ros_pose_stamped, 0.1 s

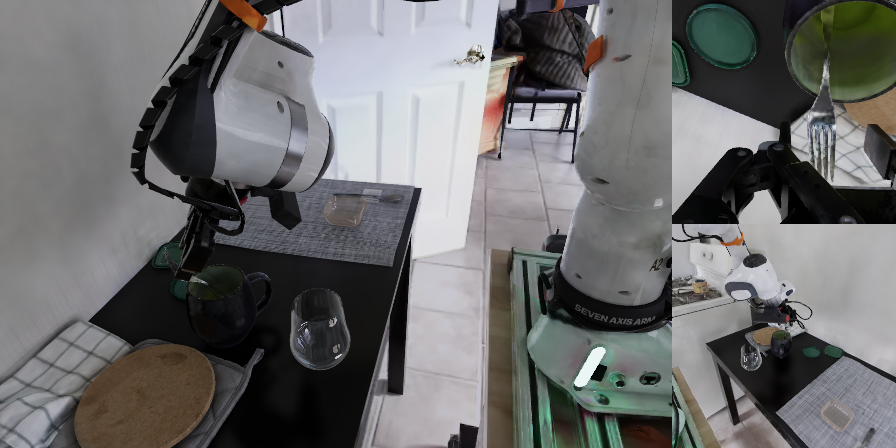R 558 80 153, 50 14 -85, -45 88 -12, 58. Camera 171 507 542, 28 -79 -54, -95 -30 -5
pose: {position: {x: 0.5577, y: 0.0800, z: 0.1531}, orientation: {x: -0.243, y: 0.932, z: 0.003, w: 0.270}}
gripper: {position: 0.0581}

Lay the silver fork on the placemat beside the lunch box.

pose: {position: {x: 0.5729, y: 0.0864, z: 0.1447}, orientation: {x: -0.231, y: 0.933, z: 0.015, w: 0.276}}
